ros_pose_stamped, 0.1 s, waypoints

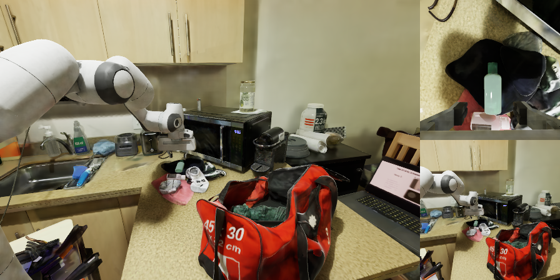R 642 371 110, -1 1 -100, 73 -68 -1, 62. Camera 162 -434 515, 63 71 -33, 74 -67 -3
pose: {position: {x: 0.6425, y: 0.3712, z: 0.1097}, orientation: {x: -0.916, y: -0.401, z: 0.003, w: 0.006}}
gripper: {position: 0.0623}

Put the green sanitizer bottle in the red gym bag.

pose: {position: {x: 0.6442, y: 0.3697, z: 0.0779}, orientation: {x: -0.916, y: -0.401, z: 0.001, w: 0.004}}
gripper: {position: 0.0632}
